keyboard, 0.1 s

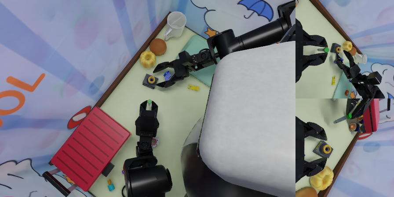R 39 807 271, -83 54 -15, -19 -2 98, 61. L 8 736 134, 8 60 79, 99 0 -10, 18. Camera 871, 0 98 21, 100 0 0

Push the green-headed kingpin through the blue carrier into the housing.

R> d3 s3 e4 j1 x21 L> x14
